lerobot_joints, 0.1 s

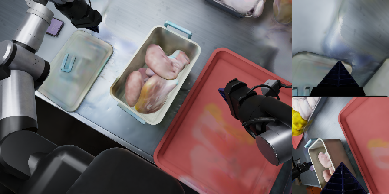R joints -63 -76 35 -117 -89 67 -1, 429 -134 236, 43 41 -81, -41 -71 -57, 0. L joints -55 57 -22 -45 75 85 71, 480 400 50, 18 -22 -96, 45 -85 28, 0. Camera 176 -3 914, 17 10 -98, 49 -87 0
{"right_j1.pos": -63.5, "right_j2.pos": -75.9, "right_j3.pos": 35.4, "right_j4.pos": -117.0, "right_j5.pos": -89.0, "right_j6.pos": 67.0, "right_j7.pos": -0.9, "right_grip.pos": 0, "left_j1.pos": -54.8, "left_j2.pos": 56.6, "left_j3.pos": -21.7, "left_j4.pos": -44.8, "left_j5.pos": 74.6, "left_j6.pos": 84.9, "left_j7.pos": 71.1, "left_grip.pos": 0}

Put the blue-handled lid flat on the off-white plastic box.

{"right_j1.pos": -63.5, "right_j2.pos": -75.9, "right_j3.pos": 35.4, "right_j4.pos": -117.0, "right_j5.pos": -89.0, "right_j6.pos": 67.0, "right_j7.pos": -0.9, "right_grip.pos": 0, "left_j1.pos": -54.4, "left_j2.pos": 54.6, "left_j3.pos": -22.3, "left_j4.pos": -41.4, "left_j5.pos": 73.9, "left_j6.pos": 82.4, "left_j7.pos": 73.3, "left_grip.pos": 0}
